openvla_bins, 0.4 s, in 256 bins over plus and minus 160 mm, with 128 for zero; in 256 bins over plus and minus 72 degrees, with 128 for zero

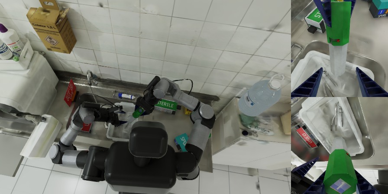R -47 102 1150, -47 50 73, 76 65 4, 46. L -135 137 1173, 76 14 63, 22 86 -46, 65. Camera 1239, 1 -47 -88

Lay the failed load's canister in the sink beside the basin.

128 128 128 128 128 128 75 151 130 147 129 127 128 142
